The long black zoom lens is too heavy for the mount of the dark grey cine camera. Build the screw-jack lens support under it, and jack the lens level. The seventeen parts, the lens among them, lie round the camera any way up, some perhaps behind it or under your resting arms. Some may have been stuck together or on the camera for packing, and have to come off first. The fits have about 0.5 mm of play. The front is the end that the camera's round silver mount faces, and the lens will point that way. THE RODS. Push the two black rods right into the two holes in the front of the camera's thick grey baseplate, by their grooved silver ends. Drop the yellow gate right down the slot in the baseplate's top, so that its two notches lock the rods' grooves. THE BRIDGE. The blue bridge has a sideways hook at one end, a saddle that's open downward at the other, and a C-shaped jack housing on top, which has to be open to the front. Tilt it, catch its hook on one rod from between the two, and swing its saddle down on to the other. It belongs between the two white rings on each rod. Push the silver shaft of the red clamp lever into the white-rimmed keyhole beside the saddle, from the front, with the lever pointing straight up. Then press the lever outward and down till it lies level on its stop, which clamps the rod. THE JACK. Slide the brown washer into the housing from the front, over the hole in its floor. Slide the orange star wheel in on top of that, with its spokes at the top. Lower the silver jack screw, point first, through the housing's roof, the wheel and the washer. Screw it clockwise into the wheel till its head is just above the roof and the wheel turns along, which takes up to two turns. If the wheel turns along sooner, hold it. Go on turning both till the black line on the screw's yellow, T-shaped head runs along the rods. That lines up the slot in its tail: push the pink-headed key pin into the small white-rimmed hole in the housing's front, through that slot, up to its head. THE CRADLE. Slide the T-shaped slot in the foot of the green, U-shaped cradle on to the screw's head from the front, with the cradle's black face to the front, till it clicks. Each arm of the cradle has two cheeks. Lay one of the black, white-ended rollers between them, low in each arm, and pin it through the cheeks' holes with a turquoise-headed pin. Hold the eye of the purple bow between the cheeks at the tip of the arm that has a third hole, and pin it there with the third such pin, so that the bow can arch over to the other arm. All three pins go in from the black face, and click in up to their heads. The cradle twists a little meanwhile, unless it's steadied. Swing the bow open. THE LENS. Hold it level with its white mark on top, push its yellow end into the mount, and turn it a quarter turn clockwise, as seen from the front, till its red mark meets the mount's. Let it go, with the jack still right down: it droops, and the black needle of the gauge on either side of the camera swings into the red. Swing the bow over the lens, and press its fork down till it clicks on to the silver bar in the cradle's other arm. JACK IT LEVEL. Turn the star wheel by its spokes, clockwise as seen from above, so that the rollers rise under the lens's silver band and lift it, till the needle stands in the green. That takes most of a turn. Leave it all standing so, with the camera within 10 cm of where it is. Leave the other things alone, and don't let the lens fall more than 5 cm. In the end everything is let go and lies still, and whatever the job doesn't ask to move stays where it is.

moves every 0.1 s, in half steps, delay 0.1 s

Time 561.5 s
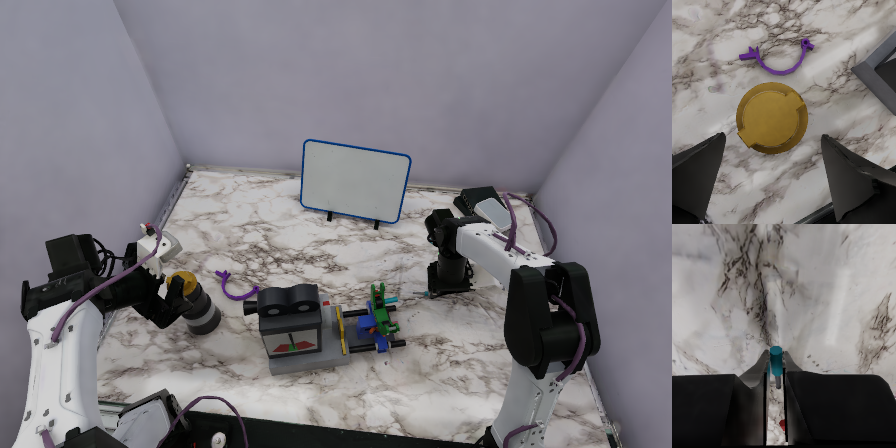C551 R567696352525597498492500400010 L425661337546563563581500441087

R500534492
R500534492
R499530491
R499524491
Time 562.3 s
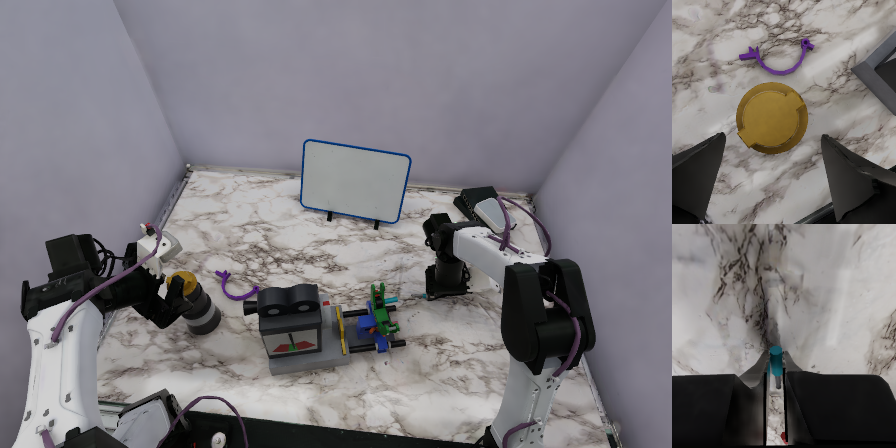C551 R567700353525597498492501400010 L425661337546563563581500441087

R502512488
R499506496
hold
hold
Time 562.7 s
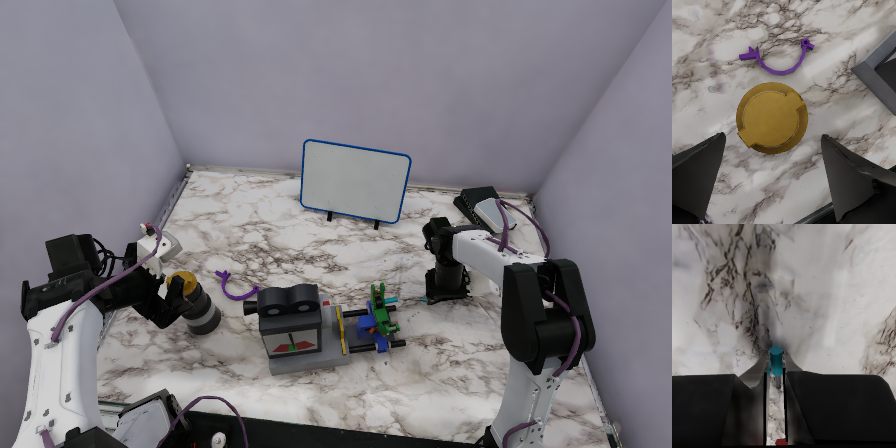C551 R568701351525597497492499400010 L425661337546563563581500441087

hold
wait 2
R500500500500500500527
R500500500500500500527
R500500500499500502525
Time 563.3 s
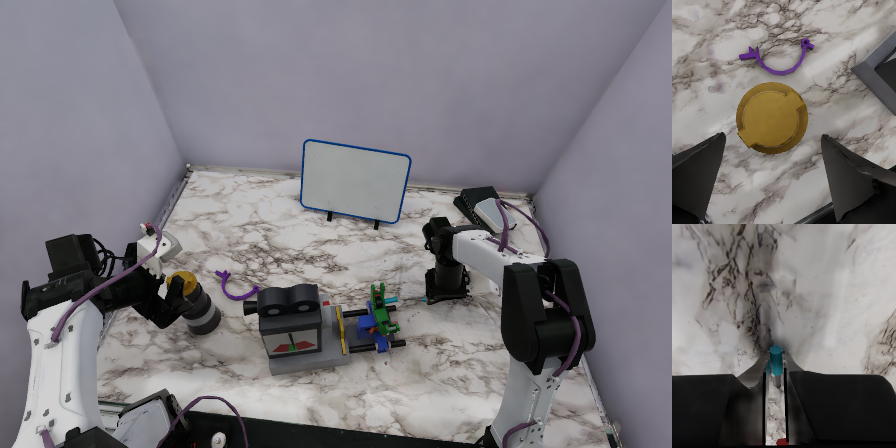C551 R567701351525597497492499400034 L425661337546563563581500441087

R500500500
R500500500
R498500499
hold
R496474499
R494450500
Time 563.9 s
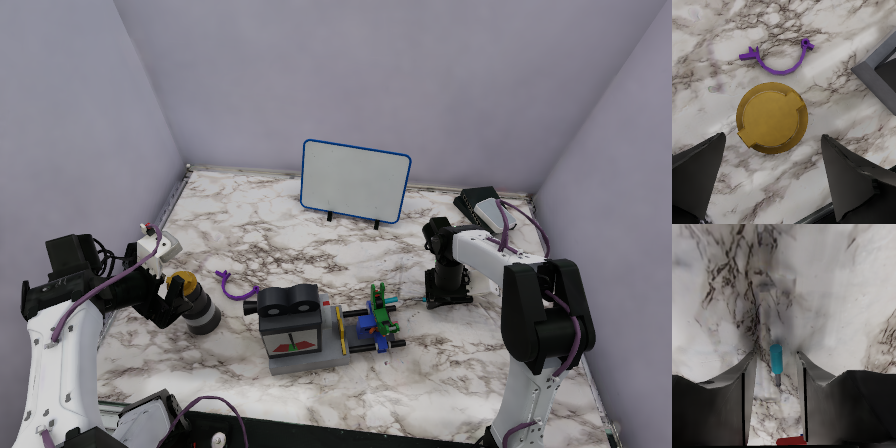C551 R567701351525597497492499400036 L425661337546563563581500441087

R492432500503494499500
R491414503506486500500
R493426502511472499500
R497440501515458498500
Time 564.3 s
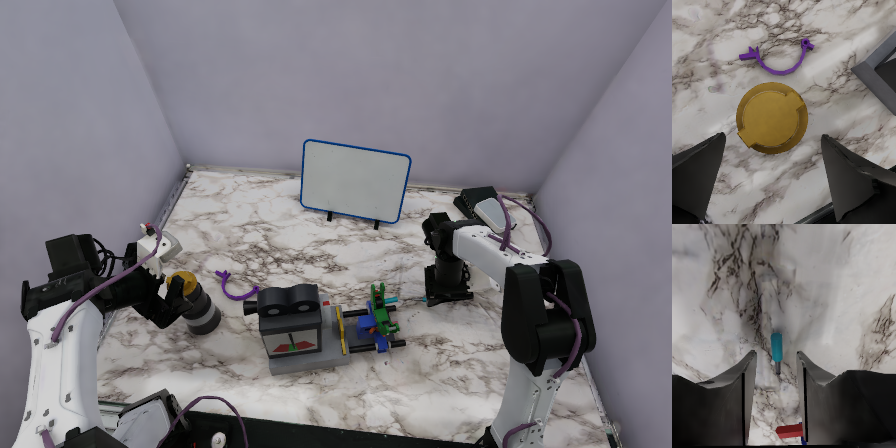C551 R566696351524597498496499400036 L425661337546563563581500441087

R501454503518448497500
R503472503518444497500
R504480508520440496500
R504480514522440496500
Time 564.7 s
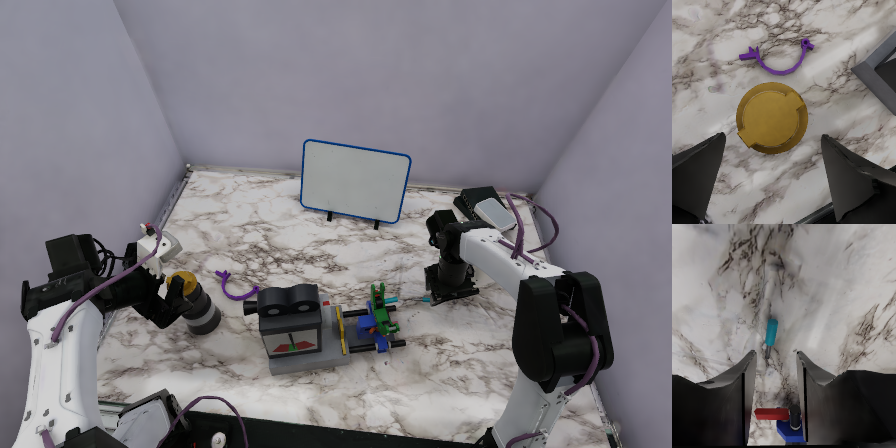C551 R566693349523597507518503402036 L425661337546563563581500441087

R502478520526438496500
R503474524528440498500
R500474525528440498500
R500474525527440500500
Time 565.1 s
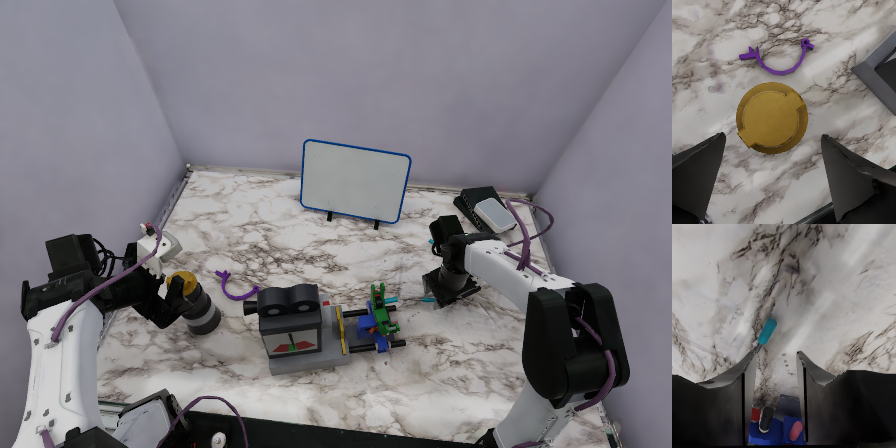C551 R566693348520596519544509411036 L425661337546563563581500441087

R500474525527440500500
R502474526529440501500
R502474528529440501500
R500472527529438501500
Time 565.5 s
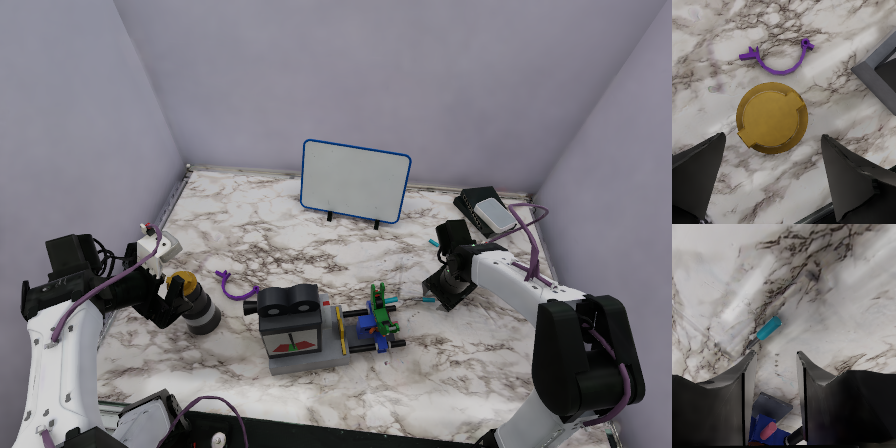C551 R566693348512595529566514426036 L425661337546563563581500441087

R499472529532438499500
R499472529532438499500
R497470529532438499500
R497468530531438501500
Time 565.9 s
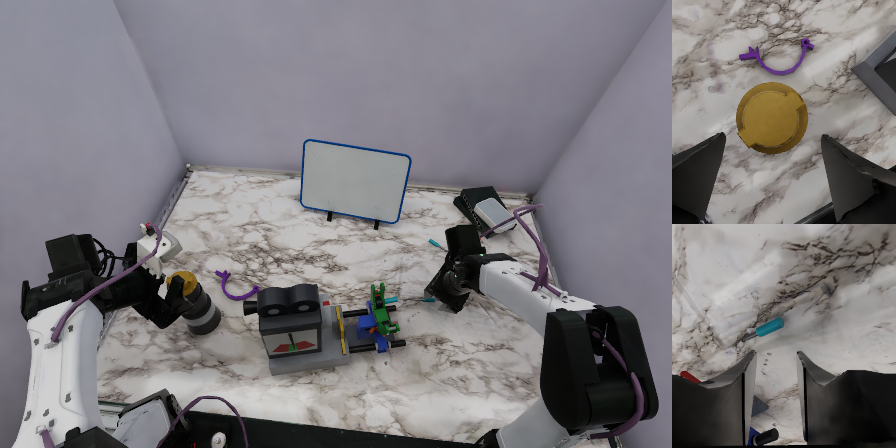C551 R566694348502593537583519448036 L425661337546563563581500441087

R497468529533438502500
R498470527533438502500
R496470526534438500500
R495468528534438500500
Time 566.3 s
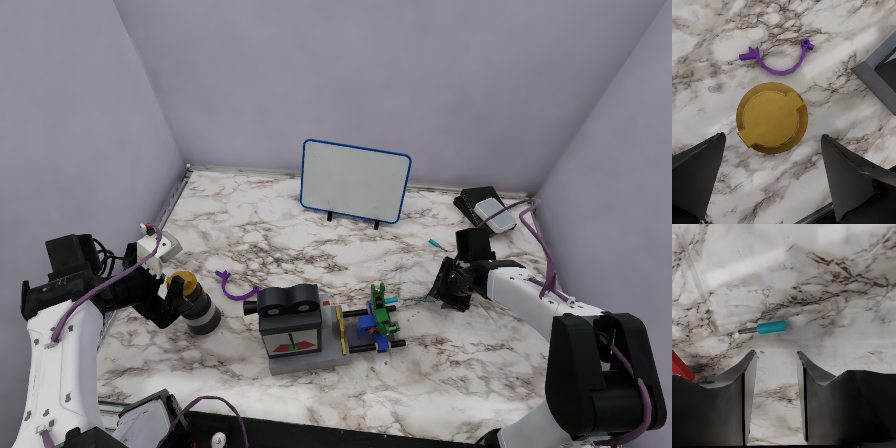C551 R567694348490590542593523472036 L425661337546563563581500441087

R494468527534436500500
R496468526535436503500
R497468524535436503500
R495468522535436503500
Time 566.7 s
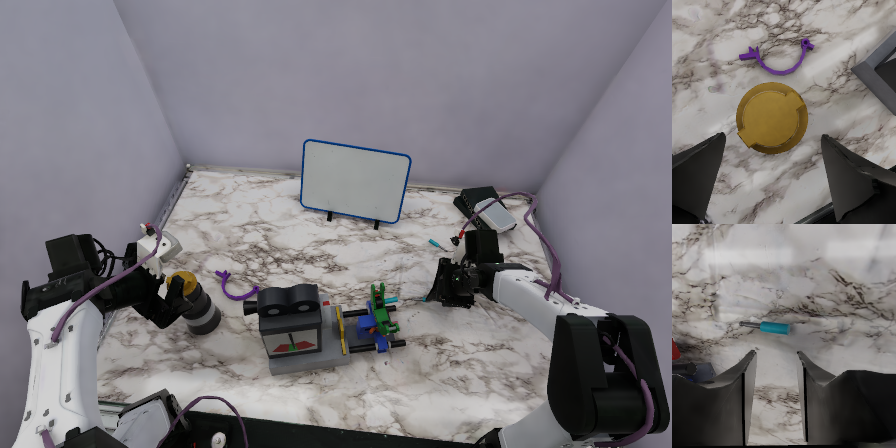C551 R567694349477587544597525500036 L425661337546563563581500441087

R493468521533436502500
R492470520533436502500
R492472520533436502500
R492474518531436501500
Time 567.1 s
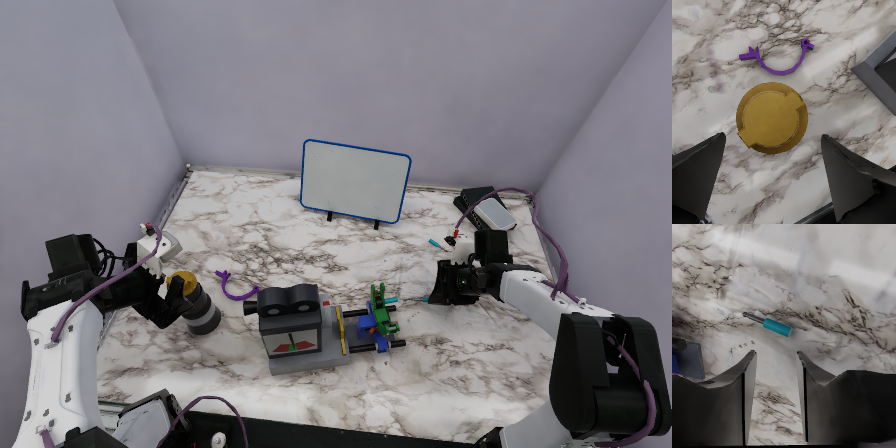C551 R567692349465583544593525528036 L425661337546563563581500441087

R492476518529436503500
R492478518527436502500
R494476519526436504500
R493476517528436505500
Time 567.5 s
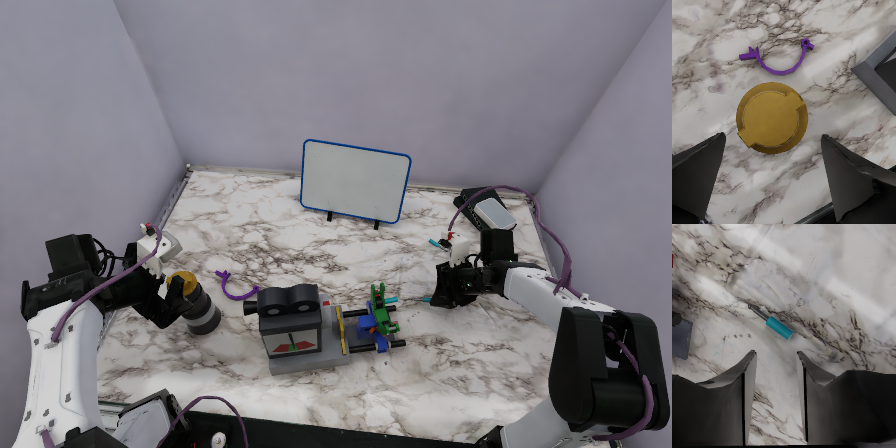C551 R568692349454579539582521553036 L425661337546563563581500441087

R491476514525436506500
R490476512525436506500
R491476510525436506500
R491476508525436506500
